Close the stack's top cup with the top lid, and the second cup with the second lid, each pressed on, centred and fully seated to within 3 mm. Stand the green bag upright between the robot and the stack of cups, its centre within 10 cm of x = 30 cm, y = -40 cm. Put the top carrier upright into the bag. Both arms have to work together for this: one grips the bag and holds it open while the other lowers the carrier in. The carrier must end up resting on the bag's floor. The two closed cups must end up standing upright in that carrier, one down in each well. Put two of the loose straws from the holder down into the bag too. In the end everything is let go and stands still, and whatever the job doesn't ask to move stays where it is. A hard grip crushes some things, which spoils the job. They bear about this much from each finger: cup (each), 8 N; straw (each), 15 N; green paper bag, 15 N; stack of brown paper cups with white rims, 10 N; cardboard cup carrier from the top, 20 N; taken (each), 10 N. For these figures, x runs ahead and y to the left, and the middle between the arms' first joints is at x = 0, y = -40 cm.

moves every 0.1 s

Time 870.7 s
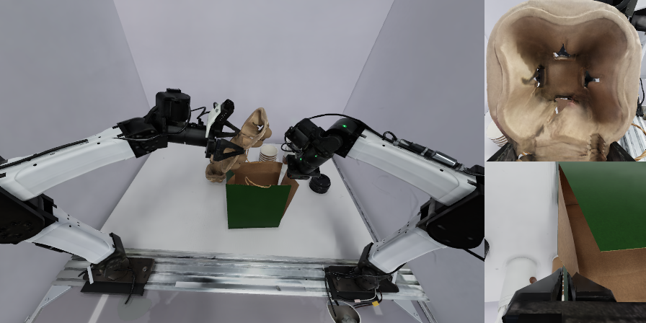C542 R549612354486592536401487496004 L506573347596524513510513401071

L519518498496506499500
L519519497496506499500
L519518497496506499500
L516516497496505499500
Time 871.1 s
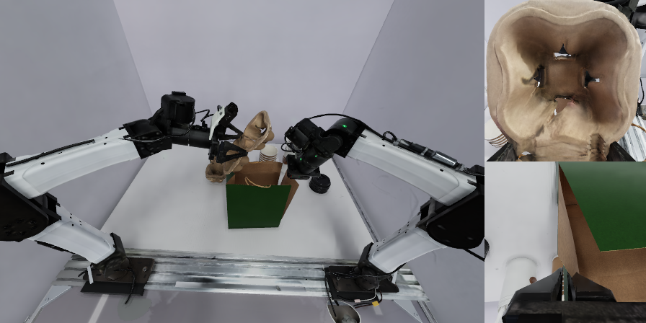C542 R549612354486592536401487496004 L508576347596525512509511401071

L515514498496505499500
L513512497497505498500
L512511497497505498500
L512511497497505498500
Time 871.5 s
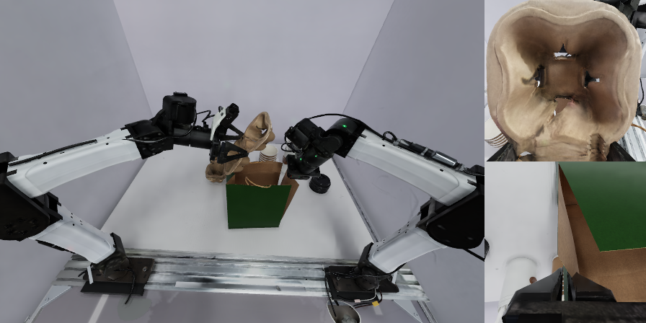C542 R549612354486592536401487496004 L509576347596525512509510401071

L512511497497505498500
L511511497498505499500
L508506497499504499500
L504500498
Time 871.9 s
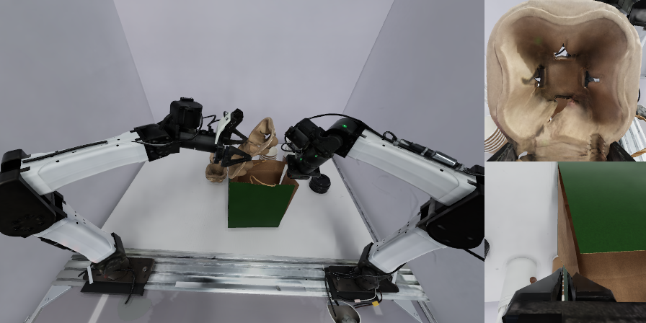C542 R549612354486592536401487496004 L511580347597525508506508400071

L501497498
L499497499
hold
hold
